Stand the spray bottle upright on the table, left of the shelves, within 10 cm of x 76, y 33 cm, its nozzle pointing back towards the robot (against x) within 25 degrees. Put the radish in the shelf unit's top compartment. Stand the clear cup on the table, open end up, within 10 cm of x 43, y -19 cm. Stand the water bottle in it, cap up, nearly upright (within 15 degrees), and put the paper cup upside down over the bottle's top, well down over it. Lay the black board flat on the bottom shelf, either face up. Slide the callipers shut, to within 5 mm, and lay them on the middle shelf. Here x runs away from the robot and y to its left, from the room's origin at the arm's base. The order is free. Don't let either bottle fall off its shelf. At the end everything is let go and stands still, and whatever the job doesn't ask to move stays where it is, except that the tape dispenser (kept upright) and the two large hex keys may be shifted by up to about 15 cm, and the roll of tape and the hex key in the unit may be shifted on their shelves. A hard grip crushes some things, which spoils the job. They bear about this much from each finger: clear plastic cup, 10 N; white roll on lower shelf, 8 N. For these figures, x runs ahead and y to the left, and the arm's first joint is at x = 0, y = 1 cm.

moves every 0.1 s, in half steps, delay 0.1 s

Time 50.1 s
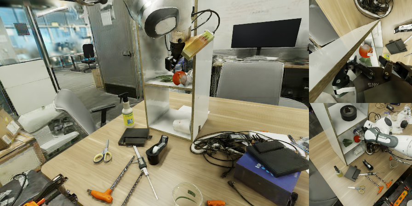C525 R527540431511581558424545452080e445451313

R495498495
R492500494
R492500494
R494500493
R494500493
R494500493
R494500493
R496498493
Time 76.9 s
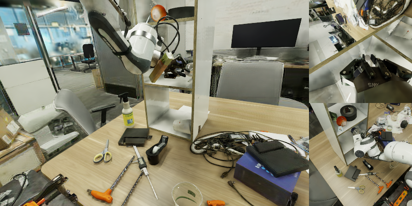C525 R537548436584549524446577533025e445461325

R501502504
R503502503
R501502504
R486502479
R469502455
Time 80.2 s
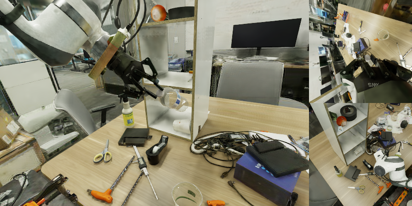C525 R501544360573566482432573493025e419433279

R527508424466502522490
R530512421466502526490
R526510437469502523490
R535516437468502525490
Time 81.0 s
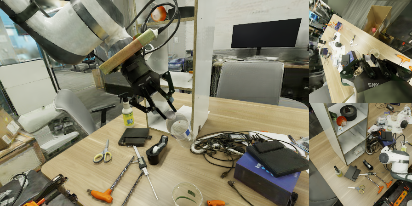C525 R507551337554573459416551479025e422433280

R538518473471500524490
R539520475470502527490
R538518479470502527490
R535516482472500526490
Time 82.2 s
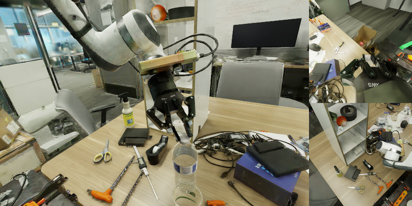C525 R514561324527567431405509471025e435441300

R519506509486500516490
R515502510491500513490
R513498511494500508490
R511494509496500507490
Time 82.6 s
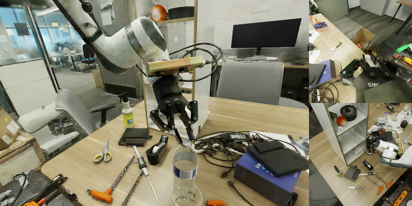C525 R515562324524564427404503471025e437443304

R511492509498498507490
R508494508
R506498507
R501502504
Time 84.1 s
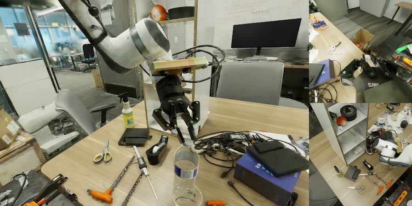C525 R516564325522563426404500471025e440445307

R504578501502498491490
R504580501502498493490
R506576500504498493490
R508556500504498493490
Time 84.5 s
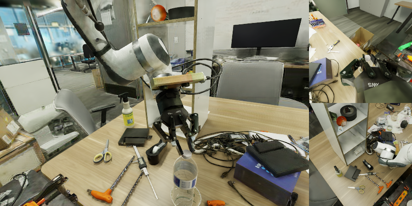C525 R515573325522563425404500472025e442448311

R511550501504498493490
R511542503504498493490
R511540503504498491490
R512536505504498491490
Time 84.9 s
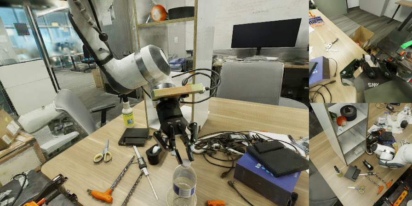C525 R515580325522563425404499472025e444451314

R514534505504498491490
R514530505504498493490
R514526505504496493490
R516524504504496493490
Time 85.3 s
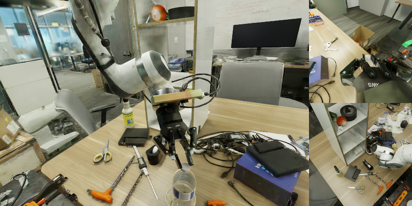C525 R515584325522563425404500472025e445453316

R514526505504498493490
R513526503504498493490
R513522503504498493490
R511520503504498493490
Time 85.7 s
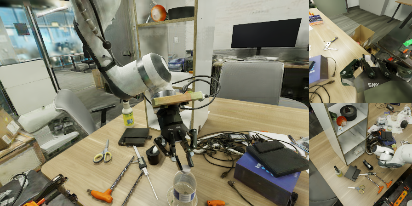C525 R515585325522563426404500472025e446454317

R511516503504496493490
R511514503502496493490
R511514501502496493490
R511514501502496493490
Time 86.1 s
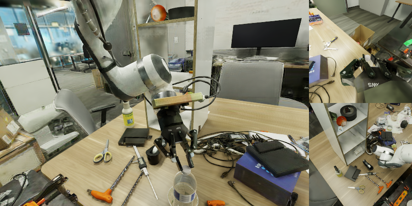C525 R515586325522563426404500472025e446454317

R509512502502498493490
R506508500503498495490
R504506499
R502504499
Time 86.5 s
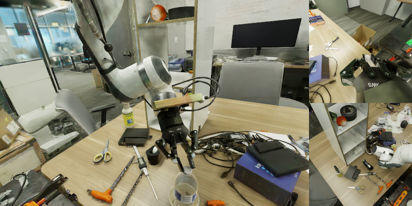C525 R516587325524563426404502471025e446455317

hold
hold
hold
hold
R498502501502500499527
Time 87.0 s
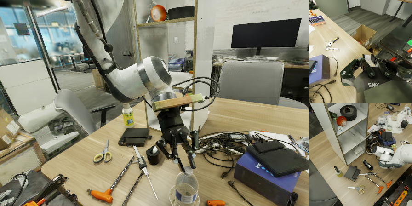C525 R517587325524563426404503471025e446455317

R498502501502500499527
R498502501502500499527
R496496495498500501519
R498490494496500501511
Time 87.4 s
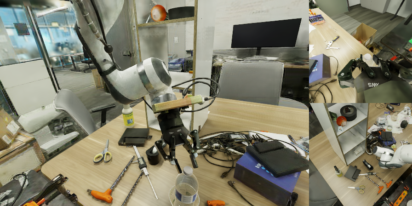C525 R517589326525564428404504471045e447455317

R499490498
R499490498
R498490499
R498490499
R498490499
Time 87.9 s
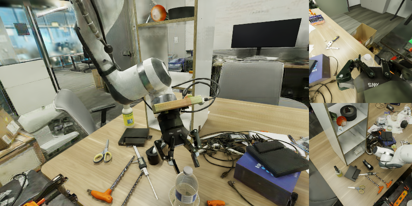C525 R517589325525564427404504471052e446455318

R499490498
R500492500
R502492499
R495474526
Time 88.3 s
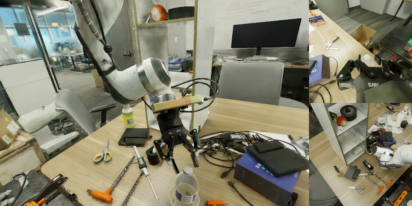C525 R516588325525563427404503471052e446455318

R485454552
R480450563505508496528
R472456566511518495528
R471476553520532490525
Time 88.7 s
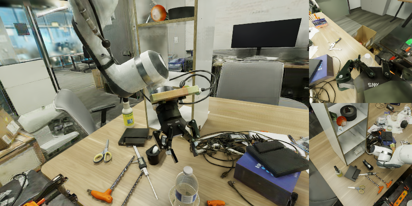C525 R516582331526562426404506471059e444454318

R474492542523542485516
R476508535526548482508
R479518537528552480500
R482524540530552479500
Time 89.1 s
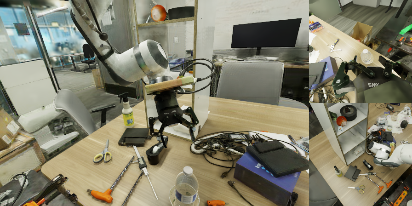C525 R513579337519568429402515488080e443452317

R486530547532552481500
R490538555534552480500
R494542562536552480500
R496546568536550480500
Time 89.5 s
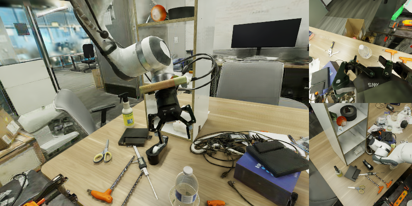C525 R510580343511576435404525513080e443452317

R499550573536550482500
R501554579536550482500
R504556584536550482500
R508556589536552482500
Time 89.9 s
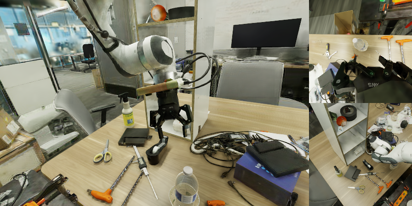C525 R509584353505585447412529538080e444453317

R509556593537552484500
R510556599537550484500
R513556602537550484500
R514554606535550484500
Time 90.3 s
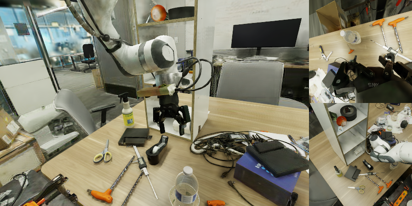C525 R510589365503592461426528561080e445455318

R513552610536550486500
R510544584526538491500e524532520
R511544586526538491500e525534522
R513544592529540492500
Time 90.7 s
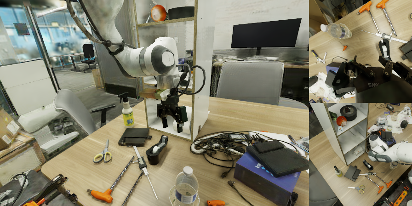C525 R511593379504597475443522579080e446458321

R513538577525534493500
R516540581528536495500
R520542588531540494500
R517538576528534495500
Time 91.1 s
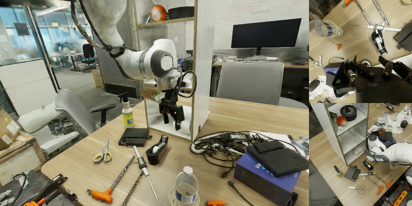C525 R512595388506599485454516588080e447460323

R518542582528536495500
R520542590531540494500
R519538576526534495500
R520540582528538495500
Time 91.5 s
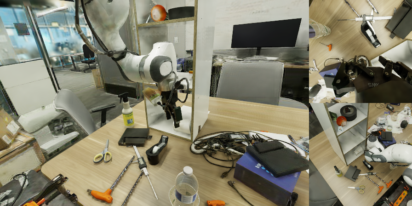C525 R514598399508600497468506595080e448464326

R522542589531542494500
R518538574526534495500
R519542578528536497500
R523542583530542496500
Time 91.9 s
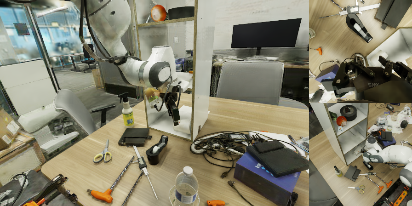C525 R516600409512599507483495598080e448468330

R529544592536548494500
R532548593538550494500
R532554589538552494500
R534554578536550494500
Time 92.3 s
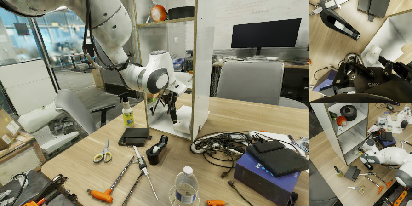C525 R519603421518596520501480598080e448474334

R530546556528540497500
R531544545526536495500
R531540537524536496500
R532538533524534496500
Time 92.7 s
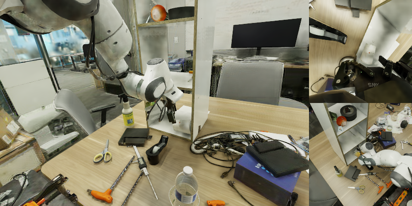C525 R521607430524593529517467593080e448481338

R528534526518528497500
R524534520516526498500
R525534514516526498500
R524534512518526497500
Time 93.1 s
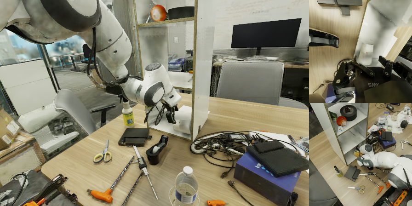C525 R522609434529590533526460588080e447486341

R524534510518526497500
R524536510516526498500
R522534506514524498500
R520528505510518499500
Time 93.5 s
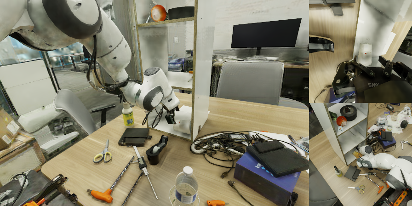C525 R524611436532588535533454582080e446490343

R517524502508514500500
R516520498506510500500
R517518495506510498500
R517518493506510498500
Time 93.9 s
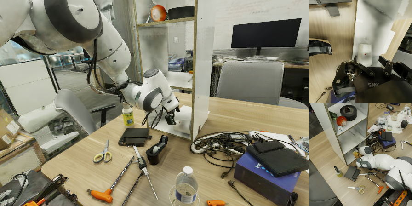C525 R524612437533587536536453581080e446492344

R513518494504508499500
R507514496
R504508499
hold
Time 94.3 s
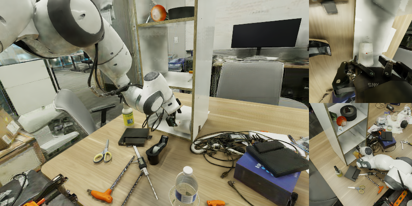C525 R526615436535586536539451578080e446494344

R499496502
R498494501
R498496499
R497498497
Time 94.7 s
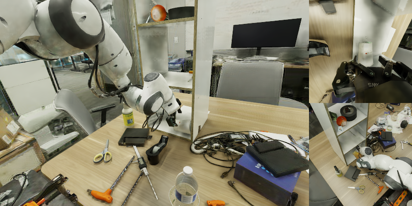C525 R526615437535586537539451578080e446495344

R497498497
R497498497
R497500497
R497500497
R497500497
R504520505500498500500
R508538514500494500500
R515558525500492500500
R520570534500490500500
R519562532500490500500
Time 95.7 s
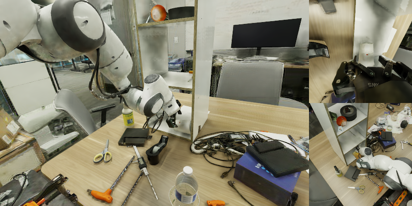C525 R526618437535586537538451578080e446498345

R523556531500490500500
R523548531500492500500
R522542529501492502500
R519532524501492502500
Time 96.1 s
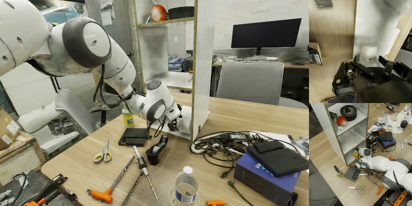C525 R528625440535586537537450579080e448507346

R518528520498492501500
R515528519498494501500
R515528519498494501500
R514526515
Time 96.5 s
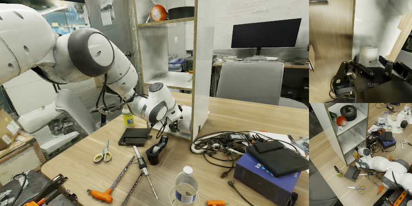C525 R529628442535586538536450579080e449511346

R516526512
R517526510
R517522508
R516520506
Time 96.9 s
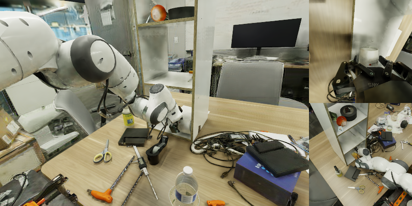C525 R530630444534586538536450579080e449515345

R514516505
R513514503
R511512503
R511512501
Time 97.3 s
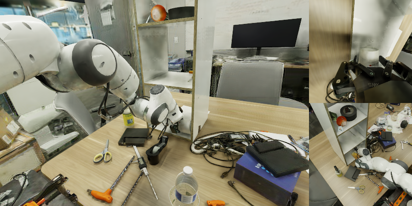C525 R530631444535586538535450579080e450517345

R511510501
R506508500
R502504501
R497502503
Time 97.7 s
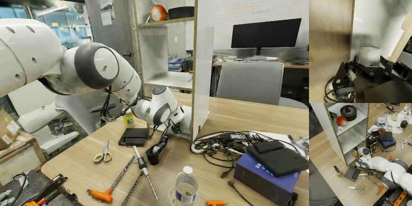C525 R532632444534586538534451580080e451519345

R495500504
R495498504
R496498501
hold
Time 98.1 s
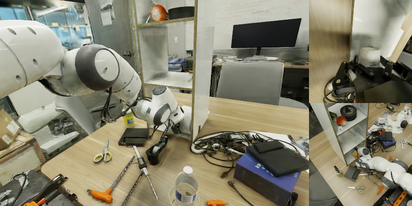C525 R532633445534586538535451580080e451519344

hold
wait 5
R498498499500500500491
R498498499500500500491
R498498499500500500494
